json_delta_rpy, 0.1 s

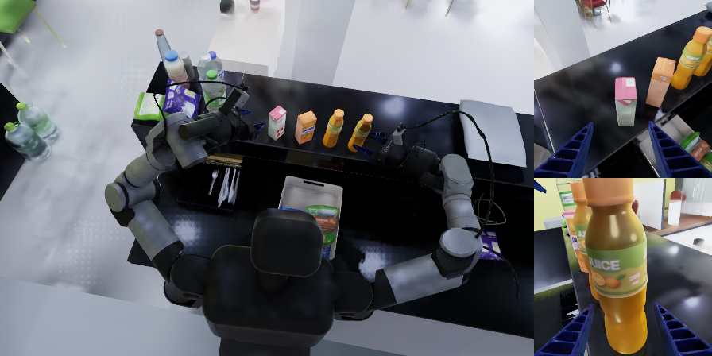R 504 -256 459, 47 87 -13, 87 -48 -6, 64. L 460 88 582, 70 -54 -47, -61 -79 -1, 60. Camera -132 10 1352, 46 3 -89, 10 -100 2

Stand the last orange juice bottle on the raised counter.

{"right": {"position": {"x": -2.3, "y": -4.0, "z": 3.6}}}
